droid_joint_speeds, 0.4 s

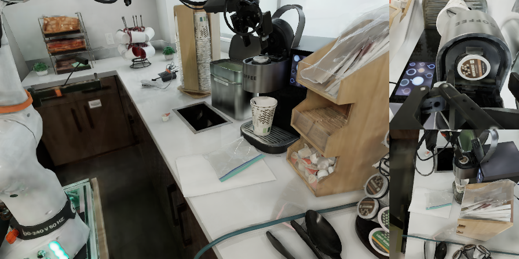R joints -5 8 12 -93 -3 120 1, 688 65 343, 34 2 -94, -10 99 -2, 66. Camera 206 -541 486, 33 80 -49, 90 -42 -9

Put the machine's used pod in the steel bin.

[-0.01, 0.01, -0.01, 0.02, 0.00, -0.02, -0.01, 0.22]
